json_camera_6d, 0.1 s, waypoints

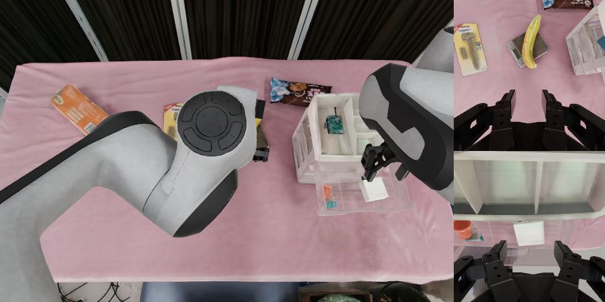R 358 54 665, 1 69 72, 100 -4 2, 61. L 18 3 618, 10 10 99, 98 18 -12, 35. Camera 849, 0 -37 -93
{"right": {"position": [0.358, 0.054, 0.665], "rotation": [-0.041, -0.722, 0.691, 0.999, -0.038, 0.020], "gripper": 0.061}, "left": {"position": [0.018, 0.003, 0.618], "rotation": [0.189, -0.979, 0.077, 0.977, 0.179, -0.117], "gripper": 0.035}}

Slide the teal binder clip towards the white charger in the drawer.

{"right": {"position": [0.308, 0.061, 0.630], "rotation": [-0.035, -0.770, 0.638, 0.999, -0.028, 0.021], "gripper": 0.078}, "left": {"position": [0.068, -0.043, 0.636], "rotation": [0.465, -0.884, -0.042, 0.846, 0.458, -0.274], "gripper": 0.034}}
